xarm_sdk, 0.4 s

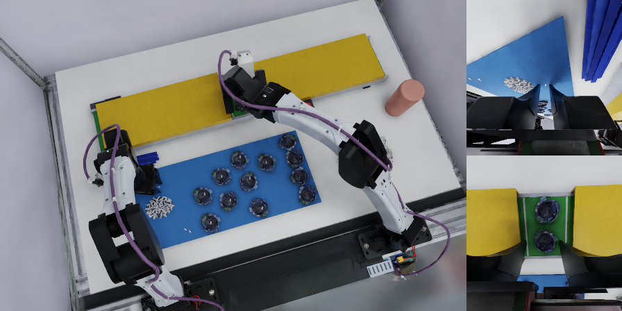R 499 -7 59, 65 0 -76, -2 -100 -1, 75. L 319 304 17, -3 -1 -100, 94 -33 -2, 21. Camera 44 151 1052, 28 -8 -96, -27 -96 0
right.set_servo_cartesian([498.8, -7.2, 59.5, -179.1, -40.3, -1.5])
right.set_gripper_position(725)
left.set_servo_cartesian([319.2, 304.1, 16.9, -178.7, 1.1, 70.8])
left.set_gripper_position(199)

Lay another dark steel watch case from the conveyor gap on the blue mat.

right.set_servo_cartesian([494.8, -12.4, 49.3, -180.6, -39.2, -1.1])
right.set_gripper_position(728)
left.set_gripper_position(202)
